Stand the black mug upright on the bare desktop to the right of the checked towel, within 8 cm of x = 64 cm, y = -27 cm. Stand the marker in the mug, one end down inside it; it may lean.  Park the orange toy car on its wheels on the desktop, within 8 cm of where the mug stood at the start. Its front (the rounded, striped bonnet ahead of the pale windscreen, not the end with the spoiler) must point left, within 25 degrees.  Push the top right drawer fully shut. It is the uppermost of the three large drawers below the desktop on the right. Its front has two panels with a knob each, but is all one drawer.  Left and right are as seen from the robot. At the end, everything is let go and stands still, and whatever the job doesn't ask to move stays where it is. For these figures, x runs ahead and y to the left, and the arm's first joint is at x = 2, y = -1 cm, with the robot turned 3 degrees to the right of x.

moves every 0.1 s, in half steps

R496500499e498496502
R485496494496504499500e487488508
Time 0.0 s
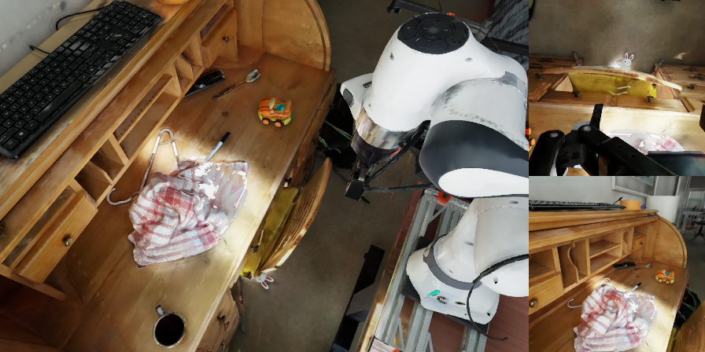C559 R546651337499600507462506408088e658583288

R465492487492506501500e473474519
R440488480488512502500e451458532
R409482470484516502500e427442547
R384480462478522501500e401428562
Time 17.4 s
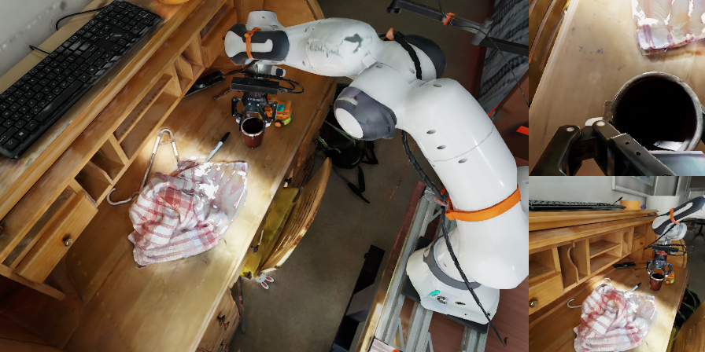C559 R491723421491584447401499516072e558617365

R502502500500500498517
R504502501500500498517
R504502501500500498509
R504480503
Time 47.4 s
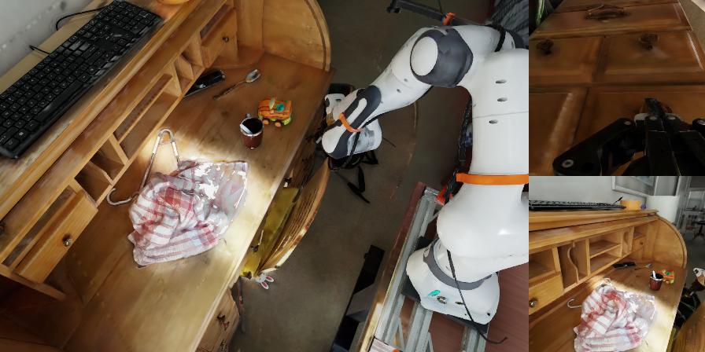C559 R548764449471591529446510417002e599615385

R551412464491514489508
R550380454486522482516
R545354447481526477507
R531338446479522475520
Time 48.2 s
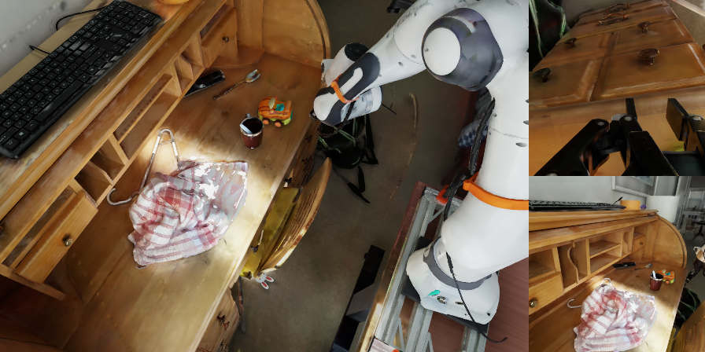C559 R545731448486596524437509423040e589589364

R490408470485474490523
R478420481487464494513
R470440486488458496524
R465456491488456498515
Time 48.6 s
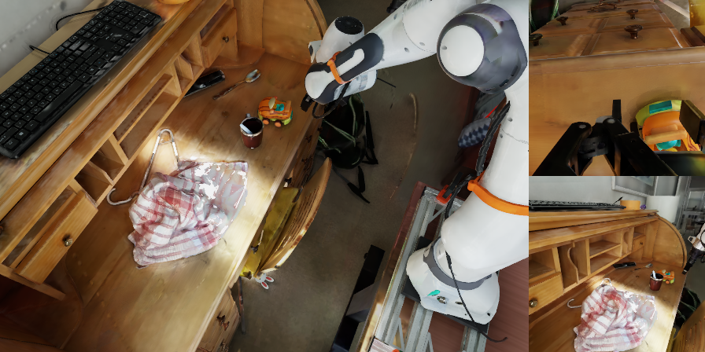C559 R536717448484597518449507414062e591583358

R462470497488458498518
R457480502488458498511
R478496501490470499500
R477508503490474499506
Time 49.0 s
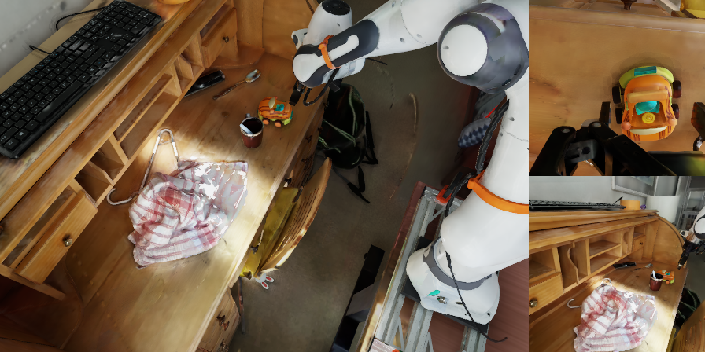C559 R526711450481597513464505407078e590584359

R481518504490476499506
R481520504490476499500
R496520503492482499500
R500520502492484497505
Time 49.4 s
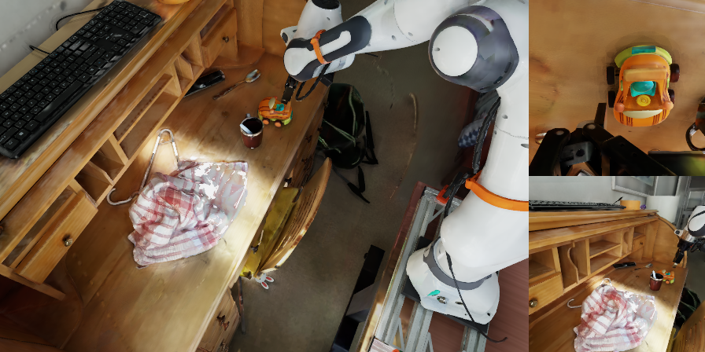C559 R519710451480597509472503404084e589587362

R506520501492484497505
R506520499492484497500
R506518499494486497500
R508520499494486497500
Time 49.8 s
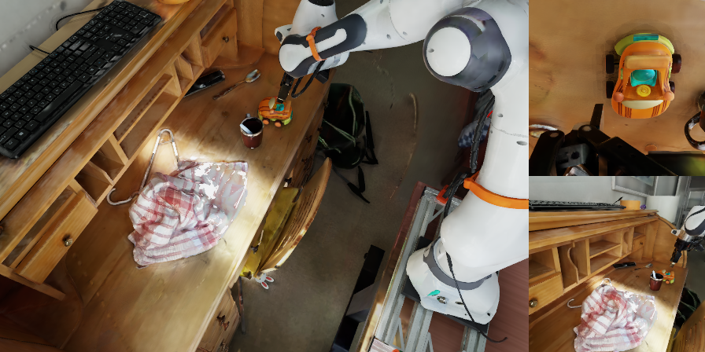C559 R515711452479597507476502403088e588589364

R510520497495488495500
R512520498495488495500
R512518498495488495500
R521518497497488496500
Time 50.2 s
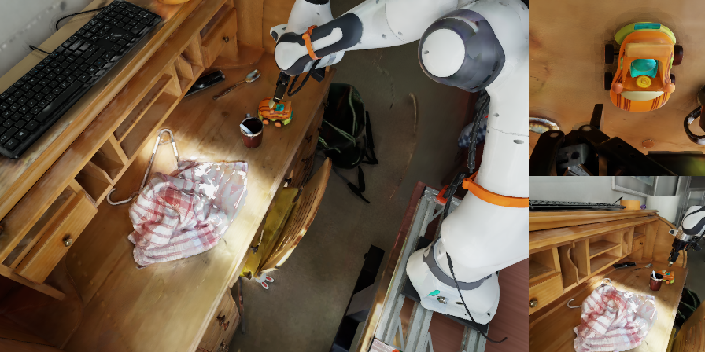C559 R512711453478597506479501402088e587591365

R527518495497490496500
R531518494497492496500
R533518492497492494500
R533518492495494493500
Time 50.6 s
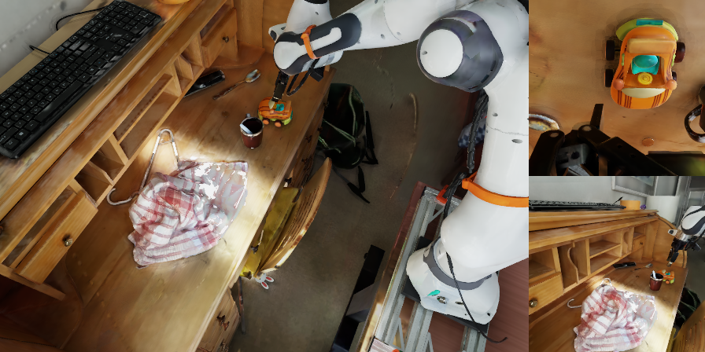C559 R511711453478597506480501402088e587592366

R536518491495494493500
R533516494497494496500
R526510499
R518506498
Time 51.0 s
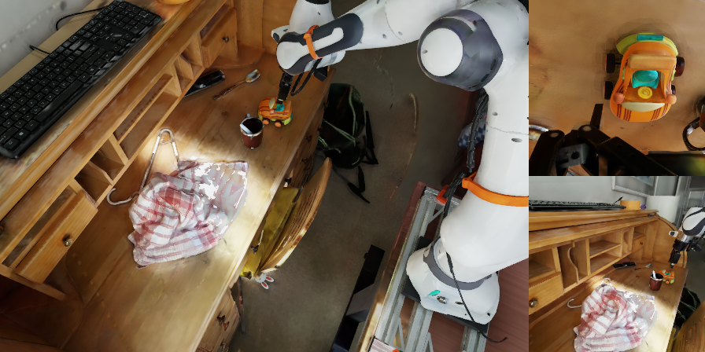C559 R515713453480598504483500402088e587592366

R509502493
R499498492
R497496492
R499496494
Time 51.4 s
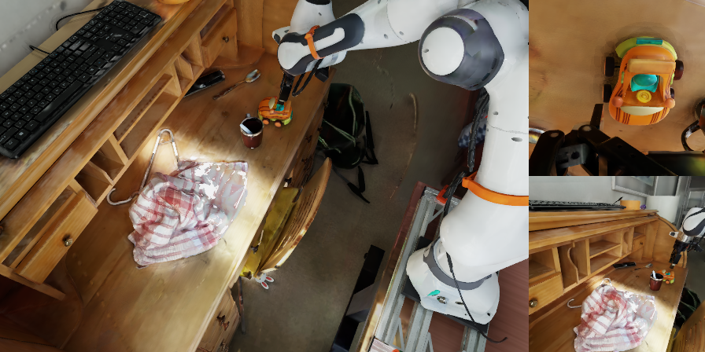C559 R515714452480598503484499401088e588592367

R501496496
R504496499
R504496501
R504494501
R502494500
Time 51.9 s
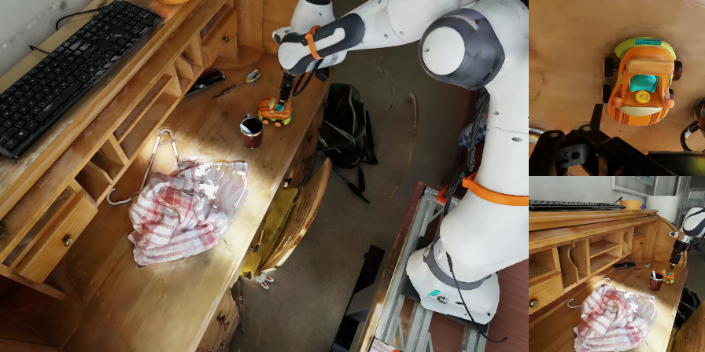C559 R515713452480598503483499401088e588592366

R500496500
hold
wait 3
R498516500500504500500
R496532497500506500500
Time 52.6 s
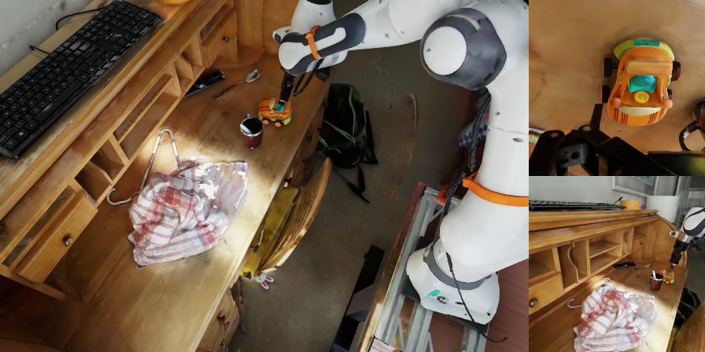C559 R516713452480598503483499401088e588592366

R494550497502508500500
R492560499502508500500
R492560503502506500500
R493558507
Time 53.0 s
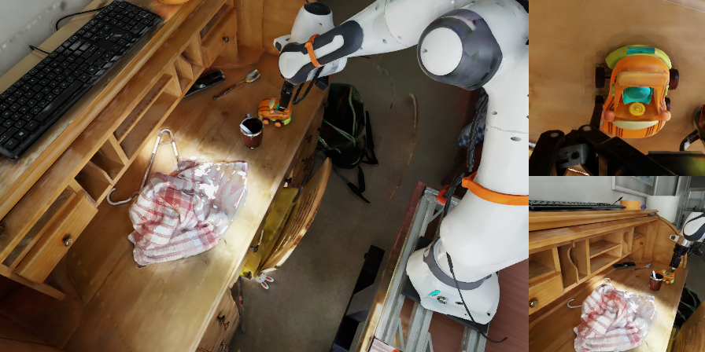C559 R516719450480598503481499402088e588593367

R492550513
R494542515
R494538515
R492530515
